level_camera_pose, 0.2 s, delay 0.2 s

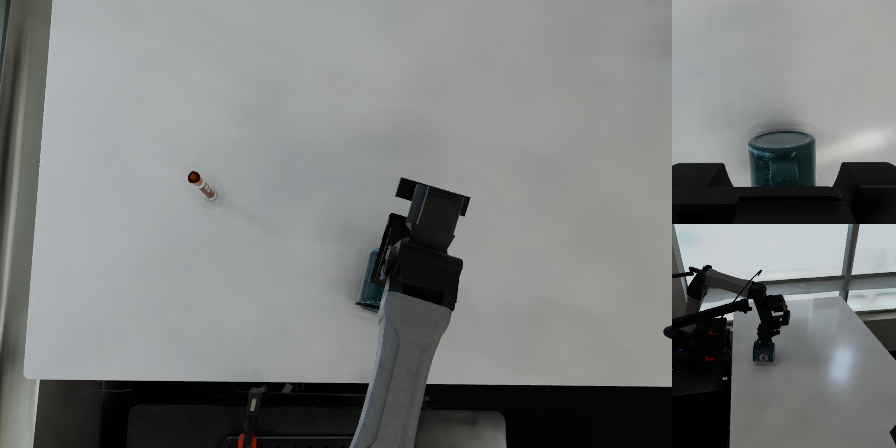R 99 802 58, 7 97 22, 96 0 -29, 36. Camera 915, 1 98 17, 100 -1 0
R525700264507597522596500471036

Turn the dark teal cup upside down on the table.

R526698268504599511595499470036
